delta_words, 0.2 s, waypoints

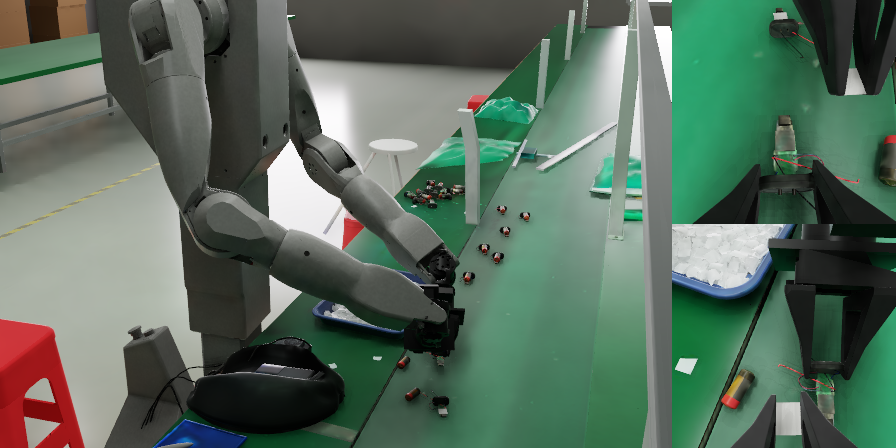R 193 801 1461, 5 63 77, 100 -1 -6, 15. L 231 844 1502, -10 54 -84, -99 0 12, 32. Base. Camera 876, 0 34 94, 100 0 0

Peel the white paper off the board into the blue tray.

R left 50 away 20 tipaway 0 close 5 L right 0 tipaway 0 close 32 B500500500
